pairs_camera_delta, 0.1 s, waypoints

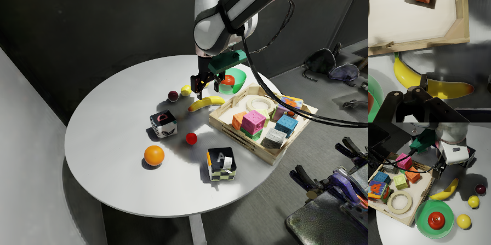R 94 -109 704, 8 72 69, -83 43 -35, 80. Camera 547, -9 -69 -72

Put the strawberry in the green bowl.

position x=-43 y=+70 z=-53 rotation rx=+2.0 ry=+0.6 rz=+0.2 grip=-1
